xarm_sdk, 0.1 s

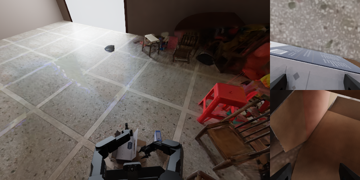R 327 -76 110, -27 82 -50, 95 32 1, 59. L 537 55 172, 37 3 -93, 7 -100 -1, 69. Camera -48 -16 1464, 70 -3 -71, -5 -100 -1
right.set_servo_cartesian([327.0, -76.5, 110.0, 178.6, -60.2, 110.0])
right.set_gripper_position(503)
left.set_servo_cartesian([537.2, 55.4, 171.6, -179.6, -21.5, 3.7])
left.set_gripper_position(588)

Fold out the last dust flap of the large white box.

right.set_servo_cartesian([347.1, -86.5, 105.7, 179.2, -60.5, 99.5])
right.set_gripper_position(505)
left.set_servo_cartesian([529.3, 57.6, 163.6, -179.3, -20.0, 2.9])
left.set_gripper_position(594)
